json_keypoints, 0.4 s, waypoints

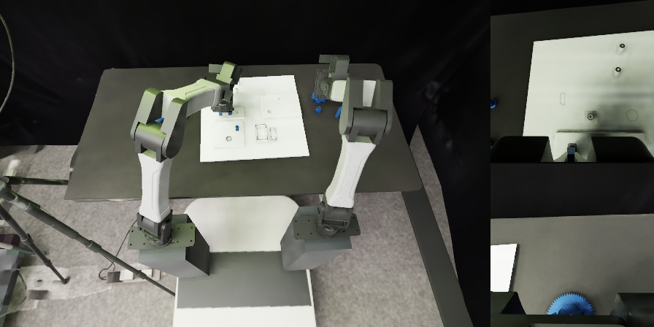R 510 -328 29, 77 -7 -64, -9 -100 -1, 30. L 445 64 39, 62 11 -78, 0 -99 -14, 7. Camera -192 2 830, 46 -2 -89, -6 -100 -1
{"right": {"points": [417.2, -320.1, 105.3, 511.8, -303.2, 29.2, 507.2, -352.8, 28.9]}, "left": {"points": [370.9, 50.3, 132.1, 444.7, 50.4, 36.6, 444.8, 76.9, 40.5]}}

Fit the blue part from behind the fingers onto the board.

{"right": {"points": [417.3, -320.4, 121.1, 513.2, -310.3, 47.4, 510.0, -346.9, 47.3]}, "left": {"points": [370.9, 48.6, 130.6, 444.1, 51.9, 35.1, 444.3, 71.7, 38.0]}}
